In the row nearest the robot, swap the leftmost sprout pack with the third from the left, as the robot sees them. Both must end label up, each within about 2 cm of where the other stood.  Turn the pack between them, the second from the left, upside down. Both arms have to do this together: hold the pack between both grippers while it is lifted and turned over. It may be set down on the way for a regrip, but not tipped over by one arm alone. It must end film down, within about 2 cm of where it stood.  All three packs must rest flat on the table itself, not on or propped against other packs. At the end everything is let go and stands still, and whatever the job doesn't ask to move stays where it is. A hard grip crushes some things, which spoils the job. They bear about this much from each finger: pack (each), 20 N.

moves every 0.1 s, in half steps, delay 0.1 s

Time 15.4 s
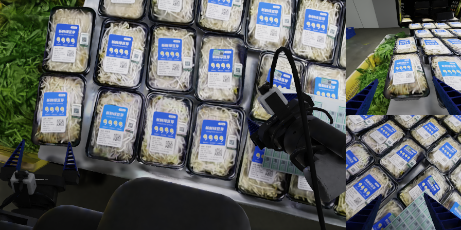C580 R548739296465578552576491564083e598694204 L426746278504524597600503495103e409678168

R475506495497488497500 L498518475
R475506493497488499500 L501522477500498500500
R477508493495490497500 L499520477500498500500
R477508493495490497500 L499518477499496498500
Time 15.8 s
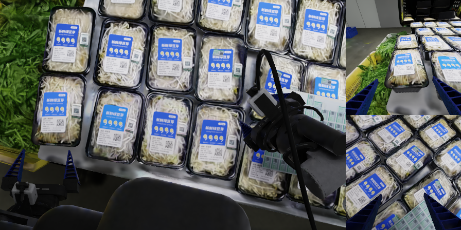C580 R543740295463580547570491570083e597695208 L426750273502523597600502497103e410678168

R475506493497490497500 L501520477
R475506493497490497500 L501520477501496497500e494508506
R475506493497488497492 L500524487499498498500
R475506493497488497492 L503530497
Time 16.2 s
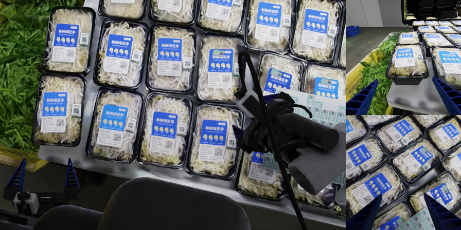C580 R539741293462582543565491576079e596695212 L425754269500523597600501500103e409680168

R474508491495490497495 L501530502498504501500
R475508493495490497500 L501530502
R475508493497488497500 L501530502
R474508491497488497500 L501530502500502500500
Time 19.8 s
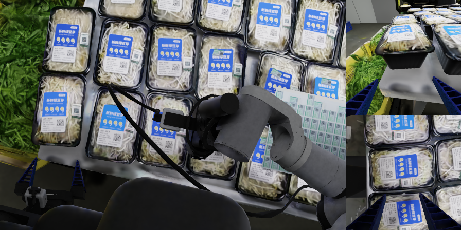C580 R507750283462592507519500598066e581695242 L425773271506526596600501493103e405693178

hold
hold
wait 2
R501504502499500498500 L502504512
R501508502 L503510522500498500500
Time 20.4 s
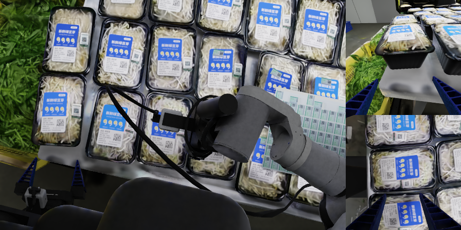C580 R507750284463593507519500598066e582694243 L426773271506526596600501493103e406693179

R498508501 L505512528
R497508499499500498500 L504512526
R497508499 L501508523
R498508501 L501506523
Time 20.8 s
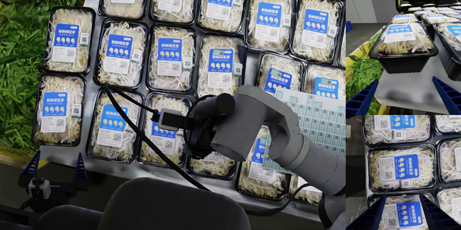C580 R507752284464593507519500598066e581694243 L427775277506526596600501494103e407697181

R498508501499498498500 L500504527
R496510501 L501500529
R496510501501500497500 L501498531
R498508501 L501500523
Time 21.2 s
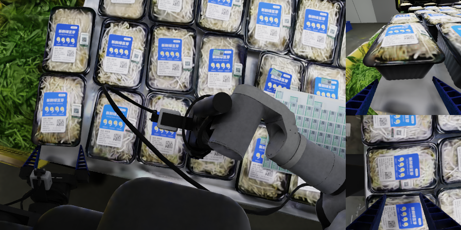C580 R507754284466594507519500598066e580694244 L427776282506527596600501494103e407699182

R497506499 L500500521
R496506499 L501500523
R497508499497500499500 L500500525
R497508499e496496508 L501500523e494510514
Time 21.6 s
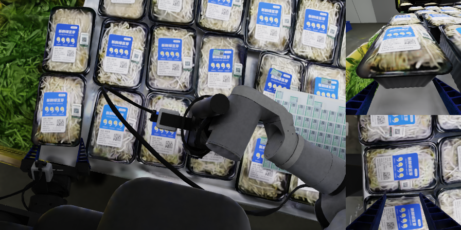C580 R507755284466594507519500598066e580695244 L427776286506526596600501494103e407700184

R497506499 L500500521e492508515
R500506500 L504500518
R500504500501500497500 L502500514
R500506500 L500500513
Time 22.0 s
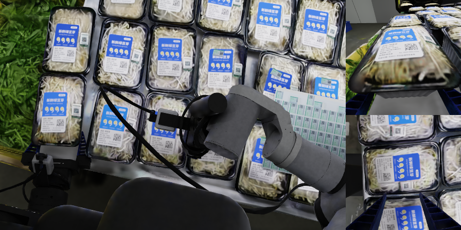C580 R507756284467594507520500598066e579694244 L427776290506526596600501494103e407702186

R497504499 L500500515
R496504501 L500500515
R498504501 L500500513
R497506499 L501500510
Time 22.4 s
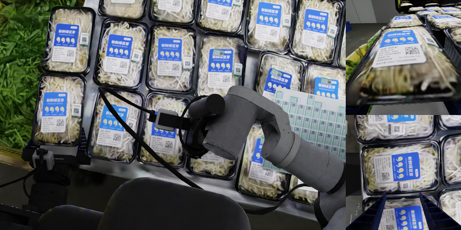C580 R507757285467594507519500598066e579695245 L427776293506526596600501494103e407703187

R497506499499498498500 L501500510
R497506499 L499500511
L499500511
R498504501 L501500510
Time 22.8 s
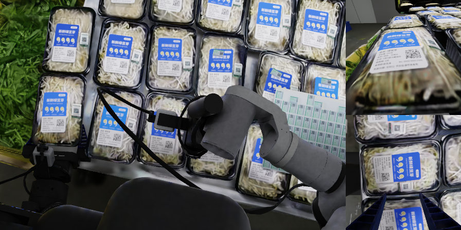C580 R507758284468595506519500598066e579695245 L428776294506526596600501494103e407704188

L501500508e491504511
R498506501 L500500506e490502509
R498508501499500498500 L502500506
R497510499 L502500508
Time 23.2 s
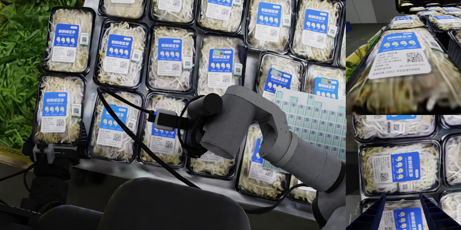C580 R507759285469595506519500598066e578695245 L428776296505526596600501494103e406704190

R496510499 L501500508
R498508501 L499500504
R497504499 L499500503502498499495
L501500502499498498495
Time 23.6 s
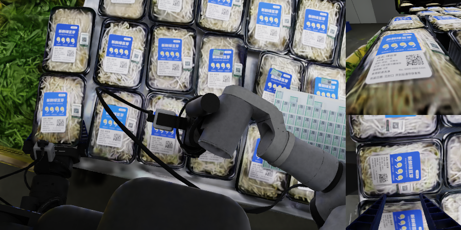C580 R506760285469595506519500598066e578695245 L427776297505526597600501495102e406705190

L502502499499500498490
L499500498500500500490
L499500498501500502490
L500500500500500500495
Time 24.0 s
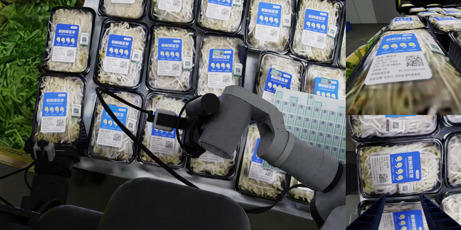C580 R506760285469595506519500598066e578696245 L428776297505526596600501494098e406705190

L500500500500500500495
L500500500500500500495
L500500500500500500505
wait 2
L489482491508500499500
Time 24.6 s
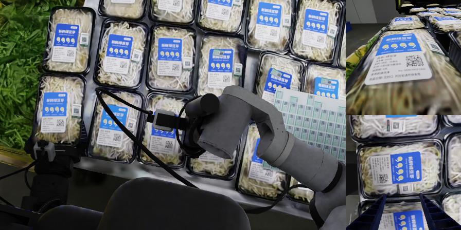C580 R506760285469595506519500598066e577696245 L428776297505526596600500495098e406704190

L478466484518500498500
L477448482521502500500
L483438485516506499500
L491414492512508498500
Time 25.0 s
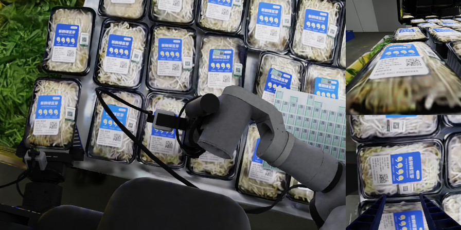C580 R506760285469595506519500598066e577696245 L423767294507514599600500493098e401700189

L497396499510510499500
L501430504508506498500
L501474502
L501494502
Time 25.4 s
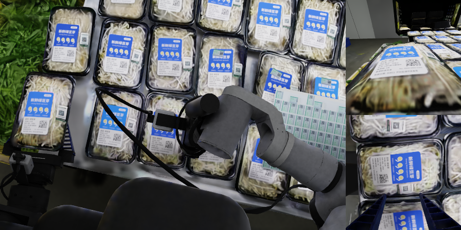C580 R506760285469595506519500598066e577696245 L423755293512510599599501488098e395693187

L501494502
L501496502
L501496502
L501496502
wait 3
L504466526503508501500
L508432550504516501500
L505442549504512501500
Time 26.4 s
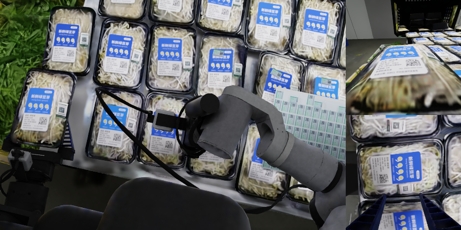C580 R506760285469595506519500598066e577696245 L424747299518508598598501482098e392692188

L504478532502508499500
L505494528
L503494530501504502500
L503492529500506500500
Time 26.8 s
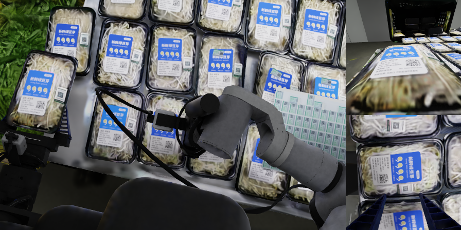C580 R506760285469595506519500598066e577696245 L425745305521508597598500479098e389692192

L503492529
L503492530502504499500
L504494526502504499500
L502498527501504502500
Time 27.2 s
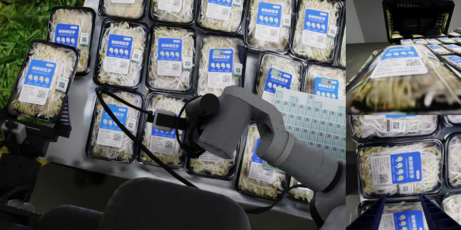C580 R506760285469595506519500598066e577696245 L426743311525507597597500475098e387693196

L502500527501504502500
L501500531500504500500
L501502531500504500500
L501500531501504502500
